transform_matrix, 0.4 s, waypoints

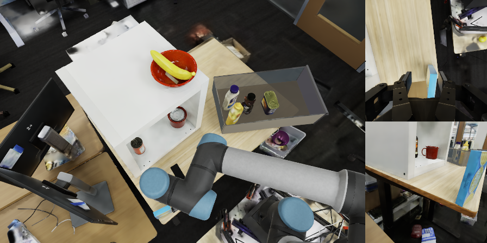R 333 300 224, -2 -10 -99, -99 15 0, 44. Camera 191 358 1106, 34 -29 -89, -64 -76 0
matrix: -0.153 -0.988 -0.018 0.333 -0.983 0.154 -0.103 0.300 0.104 0.002 -0.995 0.224; gripper: 0.044

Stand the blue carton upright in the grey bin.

matrix: -0.229 -0.974 -0.001 0.322 -0.974 0.229 0.002 0.354 -0.002 0.002 -1.000 0.228
